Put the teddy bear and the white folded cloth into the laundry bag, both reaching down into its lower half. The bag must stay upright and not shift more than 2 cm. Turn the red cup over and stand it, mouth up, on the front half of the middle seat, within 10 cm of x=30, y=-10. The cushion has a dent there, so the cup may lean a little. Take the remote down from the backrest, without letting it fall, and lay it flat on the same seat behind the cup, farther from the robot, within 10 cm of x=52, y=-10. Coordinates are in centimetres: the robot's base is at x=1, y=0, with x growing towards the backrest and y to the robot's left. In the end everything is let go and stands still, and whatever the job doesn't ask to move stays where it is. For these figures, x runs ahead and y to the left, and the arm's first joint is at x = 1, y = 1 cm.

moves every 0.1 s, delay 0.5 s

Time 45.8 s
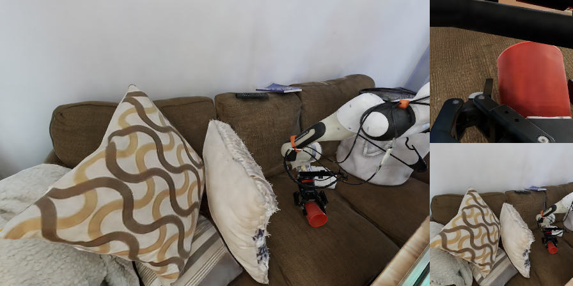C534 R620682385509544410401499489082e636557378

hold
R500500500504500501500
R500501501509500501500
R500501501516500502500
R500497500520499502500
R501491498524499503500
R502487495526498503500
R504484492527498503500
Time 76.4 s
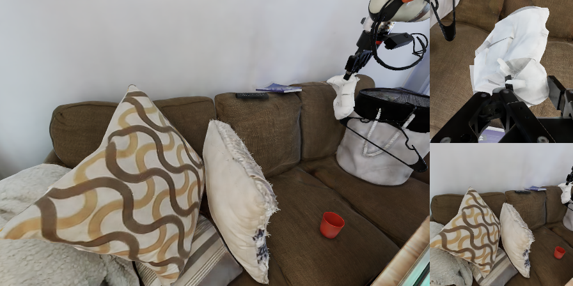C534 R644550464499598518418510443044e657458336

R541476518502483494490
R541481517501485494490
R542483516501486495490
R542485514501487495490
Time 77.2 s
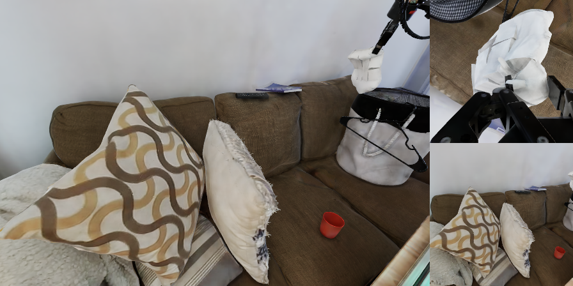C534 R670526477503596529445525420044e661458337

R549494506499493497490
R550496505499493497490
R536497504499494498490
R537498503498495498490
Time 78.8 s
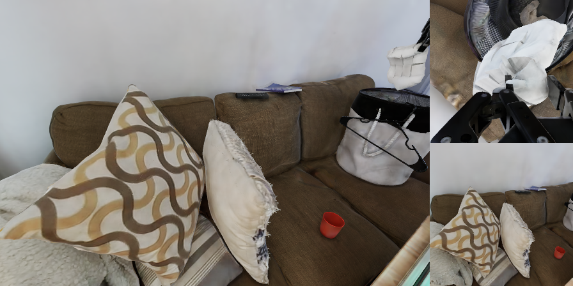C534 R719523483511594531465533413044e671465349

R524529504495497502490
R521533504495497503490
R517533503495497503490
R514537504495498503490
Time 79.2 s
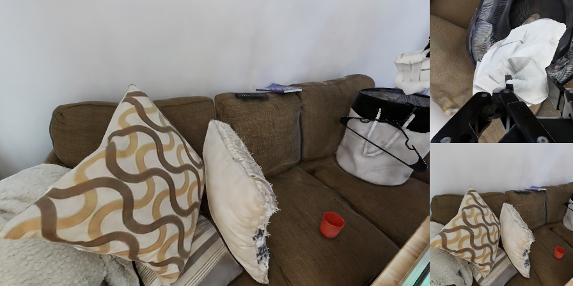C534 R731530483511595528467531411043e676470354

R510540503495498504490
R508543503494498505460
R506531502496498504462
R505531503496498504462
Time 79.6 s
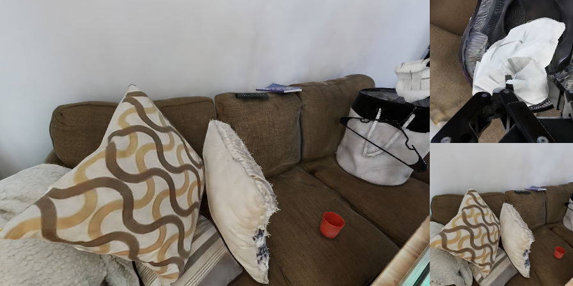C534 R737540484510596524467526409043e679475359

R503533503497498505462
R502538503496498506490
R503531502497497505490
R503533502497497505490
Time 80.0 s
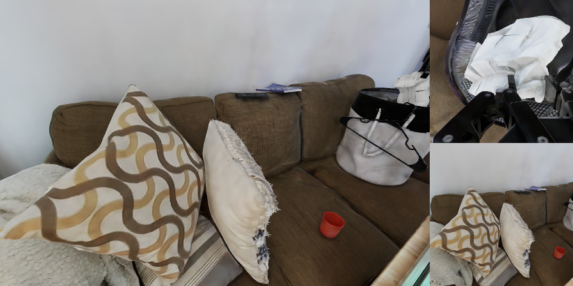C534 R740554485508598519466521408038e681481364

R502535503497498505490
R501540503498498505490
R501531503498498505490
R501533504499498505490
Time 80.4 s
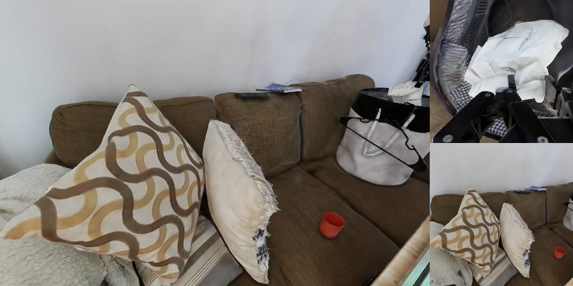C534 R740565485505599515465516408038e683486368

R501535505500498505490
R501540506500498505490
R502532506501498504490
R502534508501498504490
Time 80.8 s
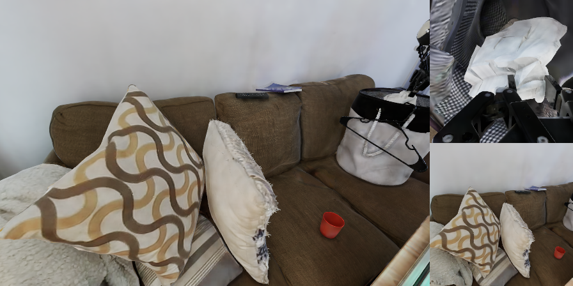C534 R739577485501599512465511407038e685492371

R501536508502498504490
R500540509502498505490
R502532508503498504490
R502534508503498504490
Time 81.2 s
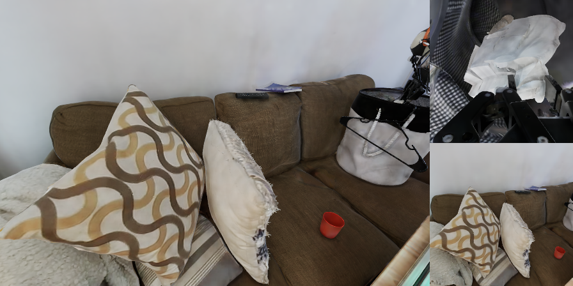C534 R738589485498600509464507407038e687498374

R501536509503498504490
R500540509503498505490
R499544509503498505490
R500543509503499505490
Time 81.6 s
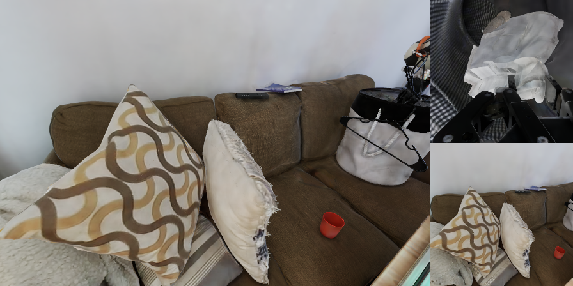C534 R736599486495600508464505407038e688503376

R501539510503499504490
R502531510503499503490
R503521510503498503490
R504515509503499503490
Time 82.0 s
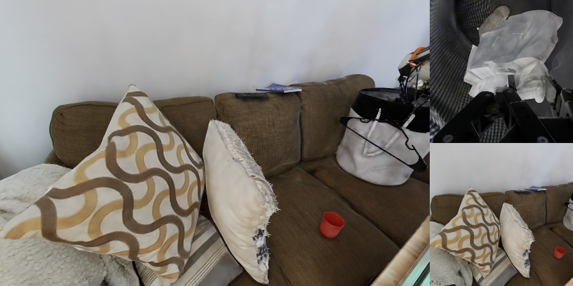C534 R735612486491599507464504407038e690512378

R504511508503499503490
R504510507503499503490
R503509505502499503490
R502508504502499503490
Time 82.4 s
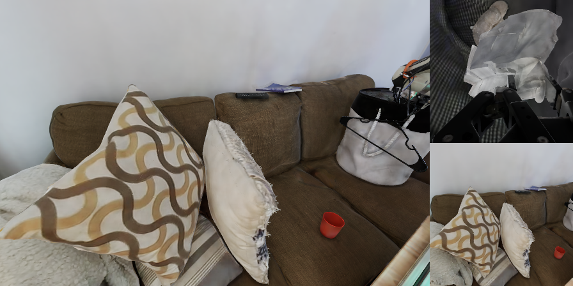C534 R733623487489599507464502407038e692519379

R501508504502498503490
R501508503502498503490
R500500500500500500490
R500500500
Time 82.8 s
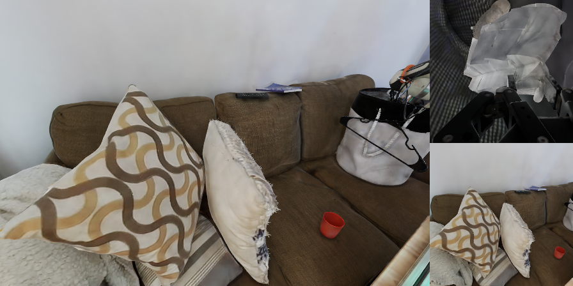C534 R734627488488599508464503407038e692525380

R500498500
R501498500
R502498500
R502498500
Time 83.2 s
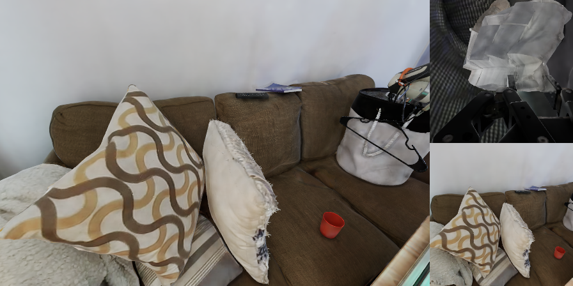C534 R733631488487599508464503407038e693528380

R505498500501500501537
R507498500501499502537
R507498500501499502537
R506499500501499502530
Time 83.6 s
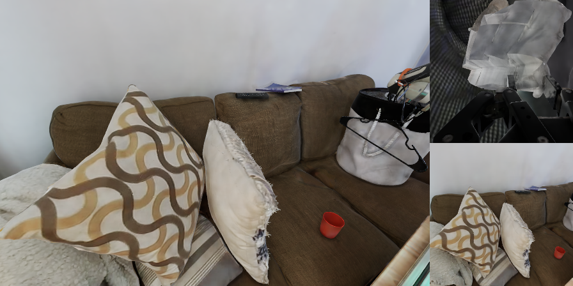C534 R733631488487599508464503407038e692528380

R504500499501499502520
R502500499501499502511
hold
hold
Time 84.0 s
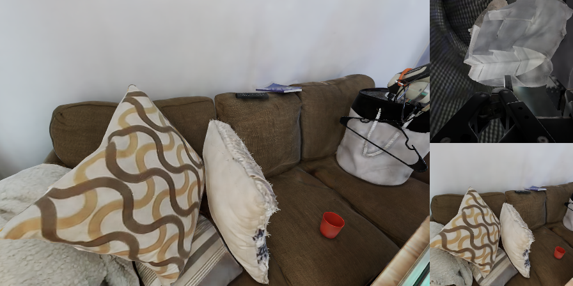C534 R733630489487599508464503407054e693528380

hold
hold
hold
hold
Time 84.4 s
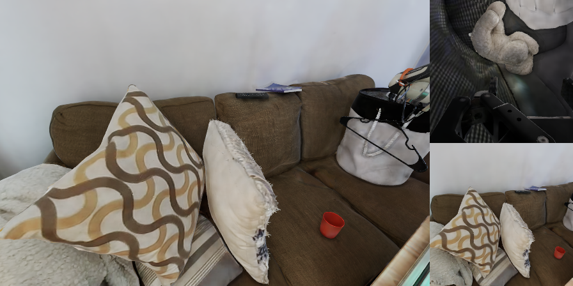C534 R734630489487599509464503407075e693528380

R498500500
hold
hold
hold
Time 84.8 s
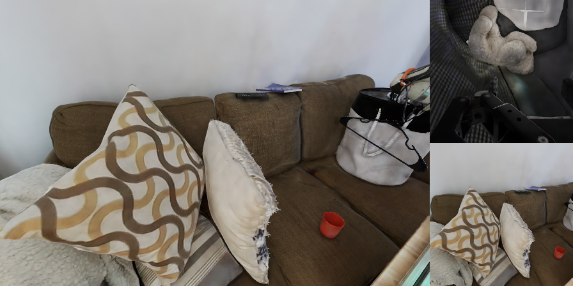C534 R735630488486599509464504407075e694528379

hold
R501487498499499499500
R503473497
R506452494499499497500
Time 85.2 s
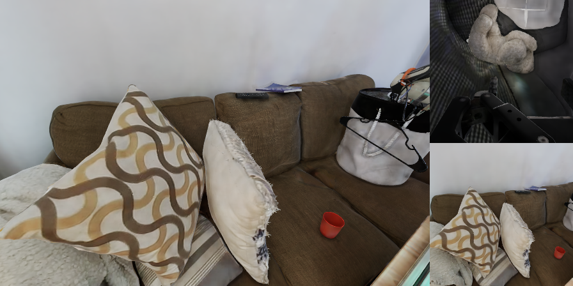C534 R734630489486598510465504407075e694528379

R509433490498499495500
R510421484497501494500
R510417478496502493500
R508417474496505493500
R506419471496509492500
R505420469497512493500
R503421468498515493500
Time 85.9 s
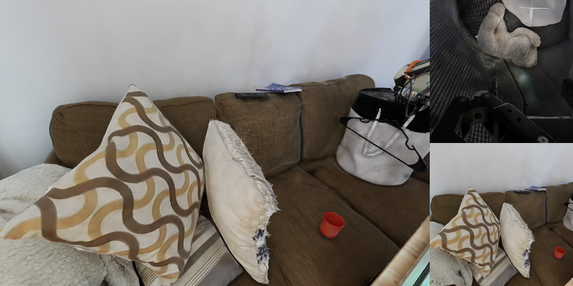C534 R737616491487598512465507406075e693520378

R499425468498518494500
R495428468499521495500
R486437470499523497500
R479445472499524498500
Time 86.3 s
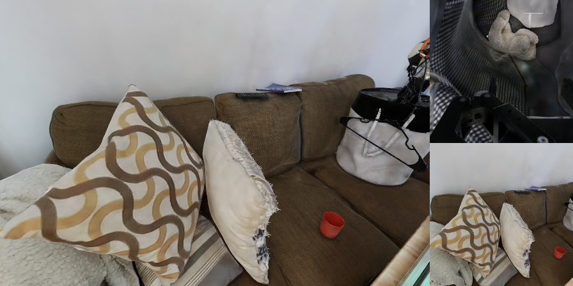C534 R740594490492599514463510408075e692506375

R468456476499525499500
R461464479499526500500
R456476483499525502500
R454484485499524502500
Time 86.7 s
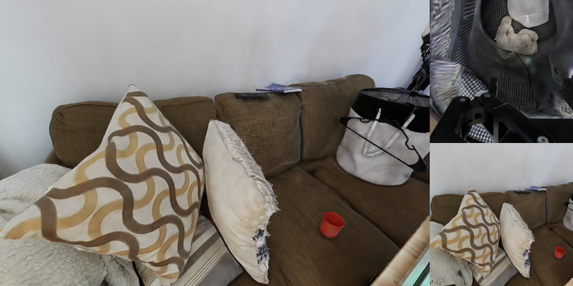C534 R740571487498599517449513415075e687491369

R460491486499521502500
R461495488499521502500
R461496491500521502500
R461496493500521502500
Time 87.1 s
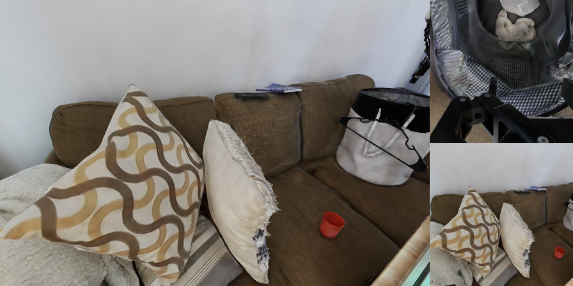C534 R729556485500598518429513431075e680480364

R459496494501521502500
R458496496502521503500
R459496496502521503500
R459496496502521503500
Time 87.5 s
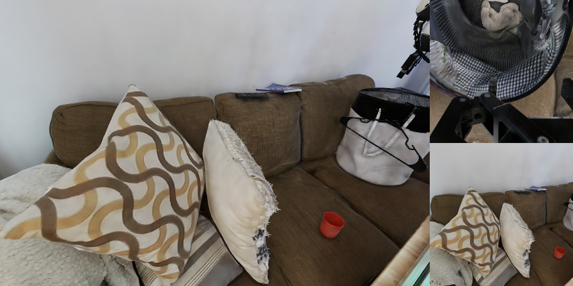C534 R714553485498598517417508445075e674476361

R458497497502522504500
R461497498502521504500
R460498498502521506500
R459499499501521507500
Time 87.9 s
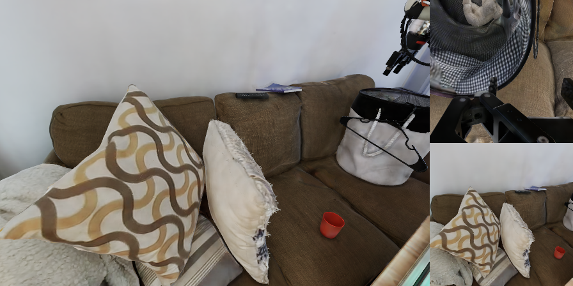C534 R700553487496598517408503460075e669474360

R463500499501520506500
R462500500501521507500
R461501502501522508500
R465502502501520507500
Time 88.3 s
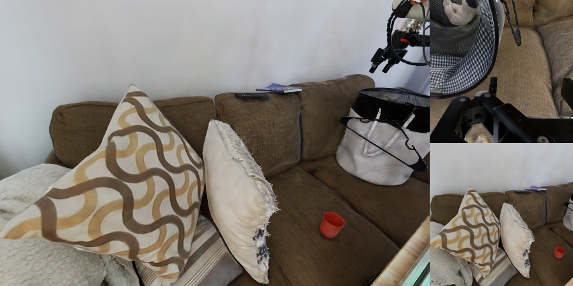C534 R687552488494598518403499475075e665472359

R464503503500520508500
R463505504500521508500
R468505505500519508500
R465507507500520508500
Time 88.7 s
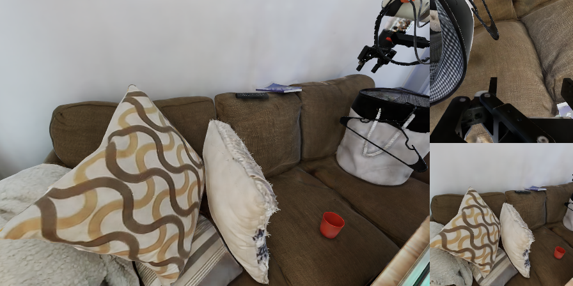C534 R672552490489598519401490495075e661472359

R463508508500521509500
R467507508500519508500
R464507509500519508500
R462507509500520509500
